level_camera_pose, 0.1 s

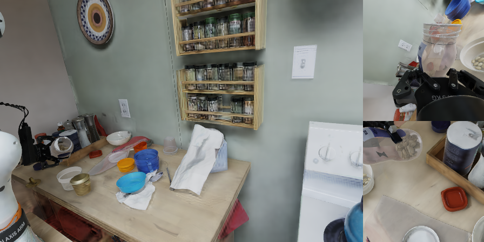R -567 387 844, 60 30 74, 22 83 -51, 72. Camera 516, -3 34 94, 100 10 0
R358597461560530574522583449072

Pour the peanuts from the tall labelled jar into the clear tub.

R357595459560526576516589457050
